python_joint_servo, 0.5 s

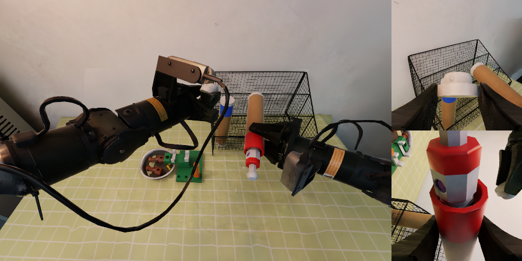R joints 4 65 -26 -69 -49 -46, 274 -107 261, 62 77 -16, 4 18 98, 41. L joints -43 77 -55 10 -7 -16, 332 4 337, 74 -64 -22, -64 -77 6, 42. Camera 20 22 548, 69 2 -73, 1 -100 -2
right.servo_j([0.063, 1.134, -0.452, -1.196, -0.858, -0.801])
right.gripper.move(0.041)
left.servo_j([-0.750, 1.347, -0.969, 0.171, -0.121, -0.275])
left.gripper.move(0.042)

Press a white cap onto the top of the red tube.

right.gripper.move(0.000)
left.servo_j([-1.027, 1.211, -0.677, -0.007, -0.556, -0.939])
left.gripper.move(0.000)
